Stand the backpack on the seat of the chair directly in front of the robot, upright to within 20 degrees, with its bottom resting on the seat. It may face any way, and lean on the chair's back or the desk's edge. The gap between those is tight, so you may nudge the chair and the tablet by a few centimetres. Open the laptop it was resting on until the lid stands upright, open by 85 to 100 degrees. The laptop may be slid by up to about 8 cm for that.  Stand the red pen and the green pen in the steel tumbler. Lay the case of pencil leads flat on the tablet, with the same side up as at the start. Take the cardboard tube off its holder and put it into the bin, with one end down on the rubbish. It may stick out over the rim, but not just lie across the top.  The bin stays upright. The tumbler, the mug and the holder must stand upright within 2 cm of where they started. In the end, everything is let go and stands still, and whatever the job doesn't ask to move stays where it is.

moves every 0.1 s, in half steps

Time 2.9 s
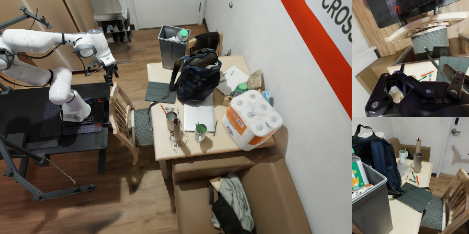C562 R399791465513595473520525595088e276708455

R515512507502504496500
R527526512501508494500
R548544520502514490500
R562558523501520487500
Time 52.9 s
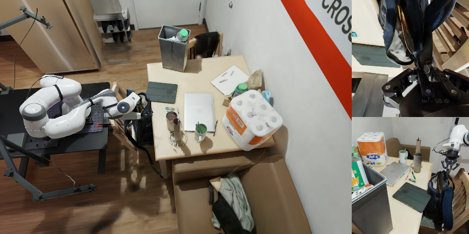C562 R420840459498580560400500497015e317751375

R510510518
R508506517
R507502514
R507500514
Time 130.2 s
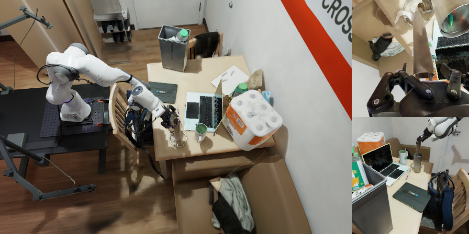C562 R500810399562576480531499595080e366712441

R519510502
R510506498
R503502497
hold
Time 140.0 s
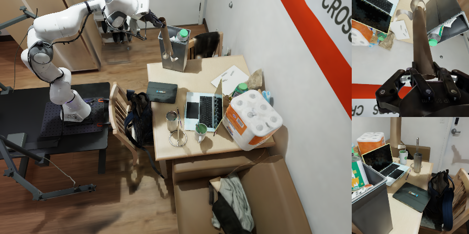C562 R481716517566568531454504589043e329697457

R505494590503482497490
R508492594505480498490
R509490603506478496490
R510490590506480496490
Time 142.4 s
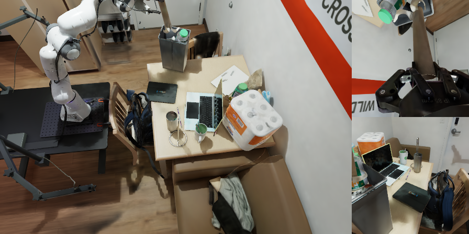C562 R477717576553563557424505565043e351705470

R506494525502494501490
R508494517
R508494512
R507494508
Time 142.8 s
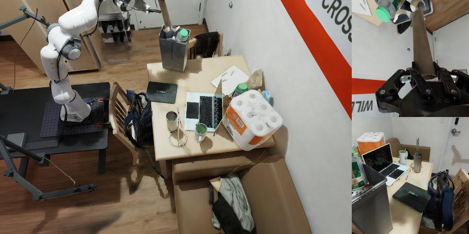C562 R477717577553562558424505565043e352706470

R507494508
R506494507
R506496507
R504498506
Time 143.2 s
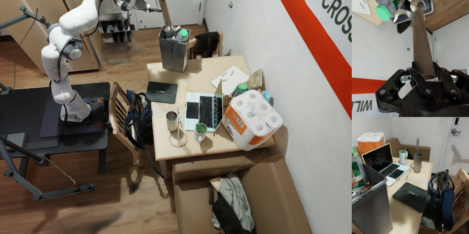C562 R478716578552562558423505564043e353706471

R500500504
R499500502
hold
hold
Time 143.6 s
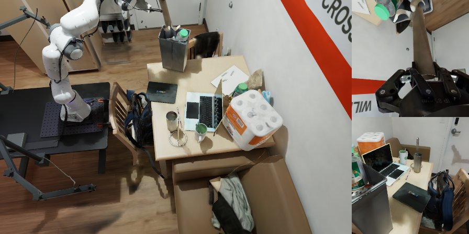C562 R478716579551562559423504563043e354707471

hold
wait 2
R501512503498500504490
R502524505496500505490
R509548515493500510490
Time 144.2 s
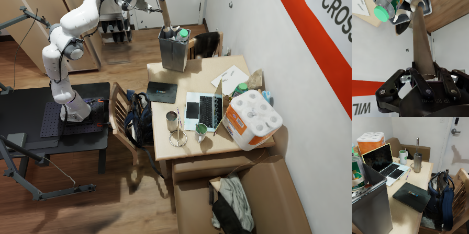C562 R478718579550564558422503563043e355708472

R515568524490500513490
R522580534488502512490
R526584540486504511490
R528580545483506508490
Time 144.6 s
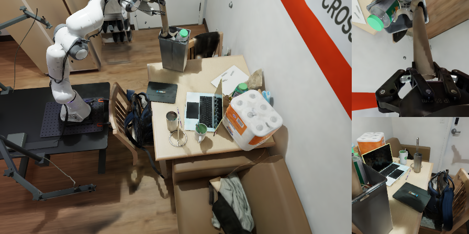C562 R478730583544571555421502561043e359711475

R524570548484506506490
R521544536488506503490
R518534532489508500490
R515528524488508497490
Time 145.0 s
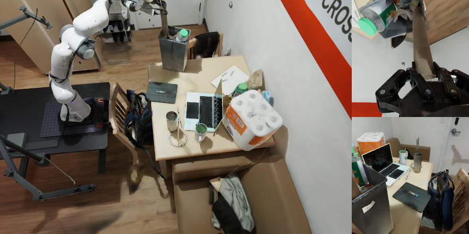C562 R479739590541576550420504560043e364717481

R512524521489508495490
R509522519490508493490
R506518516490508493490
R504514511492508494490
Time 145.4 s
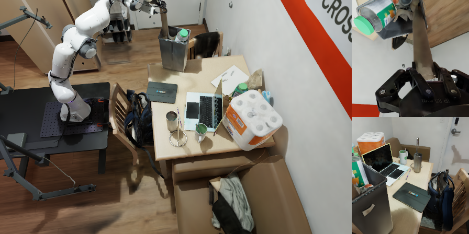C562 R478743593543577547420508560043e364719484

R503510508493508492490
R504508506494510495490
R502510505494510493490
R501512507494508493490
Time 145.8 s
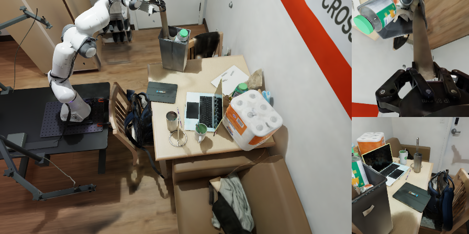C562 R477744595545578544421512560043e364719486

R501512507496508494490
R503510503497508497490
R504508502499508497490
R504508500499508497490
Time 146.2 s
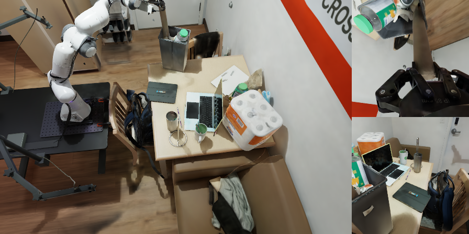C562 R477744596546578543421514560043e364719486

R504506500499508497490
R504506500499508497490
R505506498499508497490
R505504498501506498490
R505502498
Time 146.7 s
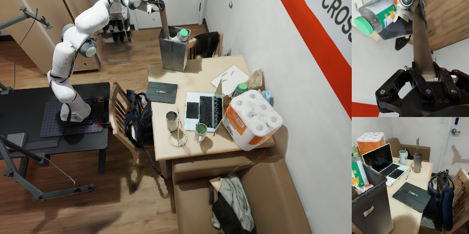C562 R477745596547578541423514562043e364720487

R505500498
R503500497
hold
hold
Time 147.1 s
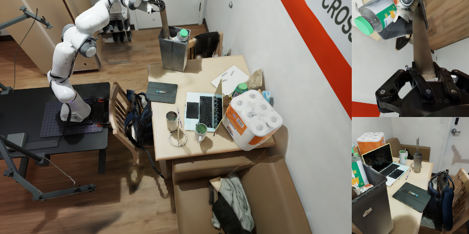C562 R478745596548577541423514562043e364720487

hold
R500498496
R500498496
R497498497
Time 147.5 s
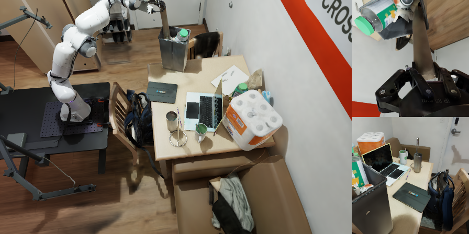C562 R478745596548577541423514563043e364720487

R496498498
R496498498
R496498500
R496498500500498500538
R496498500498498499538
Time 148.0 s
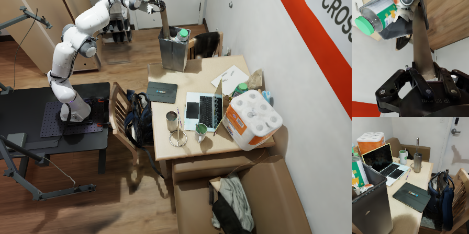C562 R478745596548577541423514562047e364720486

R496498498498500499538
R498500499498500499529
R498502499500500500520
R500502500499500502511
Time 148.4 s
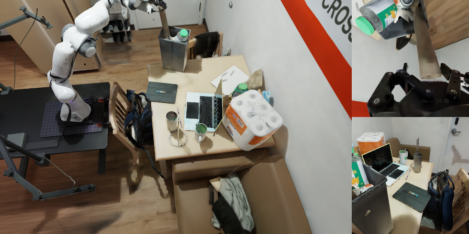C562 R478745596548577541423515562079e363719486

hold
hold
hold
hold
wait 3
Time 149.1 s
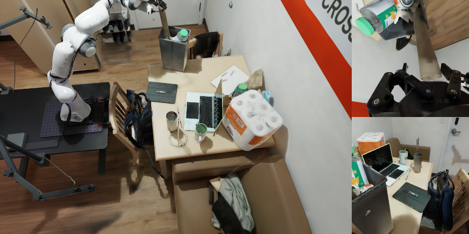C562 R477746595548578541423515562080e363719486

hold
R495490496
R490482489
R473466472
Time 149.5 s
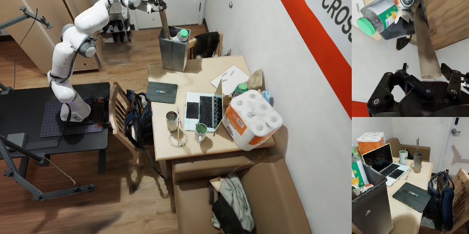C562 R478744595548577541423515562080e363718486

R458452457
R444448440
R432452428
R438470437
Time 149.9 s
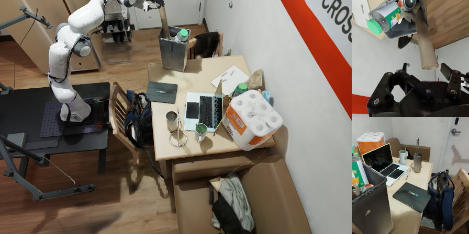C562 R473735589549577541424515563080e358713481

R438484428
R437494421
R440498418
R441496412
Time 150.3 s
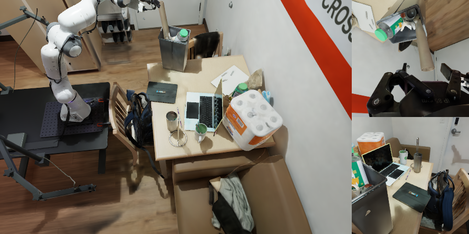C562 R467731579548578540424515563080e350706474

R445498414
R448500420
R455502429
R461504441
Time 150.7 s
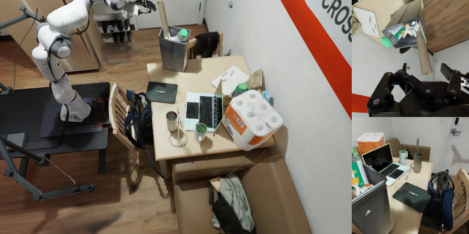C562 R461730569547579539423515562080e341701467

R469504451
R477504459
R483504466
R485504469506498496500
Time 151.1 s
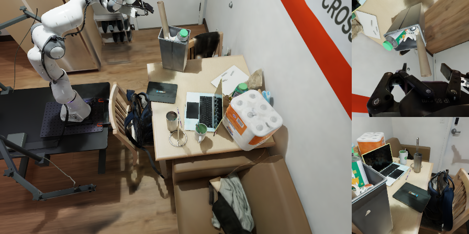C562 R457730564547579539423515562080e335699464

R489502471506498496500
R489500471
R491500472
R493498477
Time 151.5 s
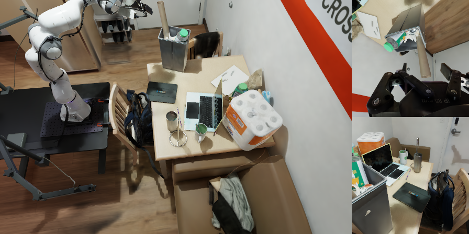C562 R456730561547579540423515562080e333698463

R495500482
R497500488
R500500491
R501500492
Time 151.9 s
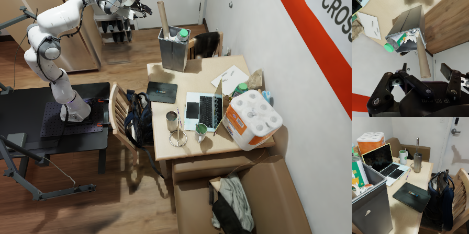C562 R455730560547579540423515562080e331698462

R501500492
R501500492
R500500496
hold
